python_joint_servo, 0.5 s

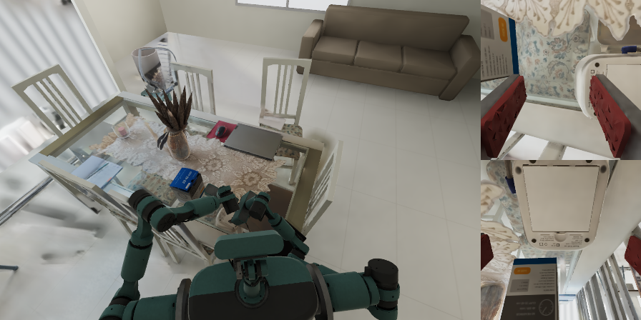R joints 150 -125 55 78 14 -104 -6, 417 29 128, 24 45 -86, -88 47 0, 85. L joints -66 114 51 -88 -140 47 -40, 473 98 180, 40 15 -91, -44 -83 -33, 40. Camera -90 20 1130, 65 -4 -76, -10 -99 -3
right.servo_j([2.624, -2.177, 0.961, 1.360, 0.245, -1.816, -0.099])
right.gripper.move(0.085)
left.servo_j([-1.160, 1.981, 0.898, -1.536, -2.439, 0.819, -0.693])
left.gripper.move(0.040)

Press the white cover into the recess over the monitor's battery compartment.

finish()
